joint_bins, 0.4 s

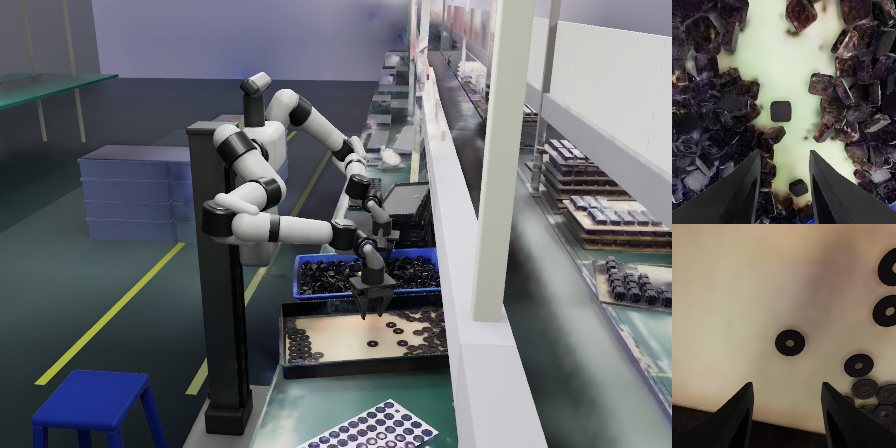R joints 45 91 54 -125 -4 -13 -83, 341 -376 83, -1 -1 -100, 90 43 -2, 41. L joints -49 19 -76 -112 -23 80 -71, 357 -38 77, -1 -1 -100, -100 7 0, 31. Camera 373 -1759 824, -8 94 -34, 100 9 0

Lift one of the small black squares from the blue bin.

129 138 119 133 128 132 140 118 132 127 128 132 126 125 130 88
